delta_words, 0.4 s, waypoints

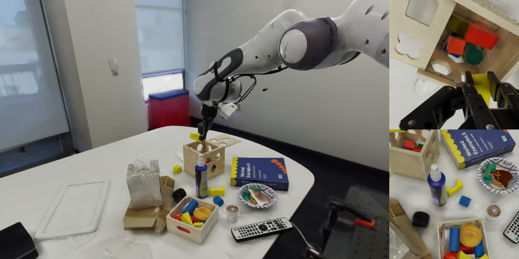R 27 423 1003, -22 97 13, -42 2 -91, 24. Camera 610, -1 36 93, 100 3 0

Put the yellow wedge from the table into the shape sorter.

R left 11 down 37 away 2 tipaway 1 ccw 2 close 24
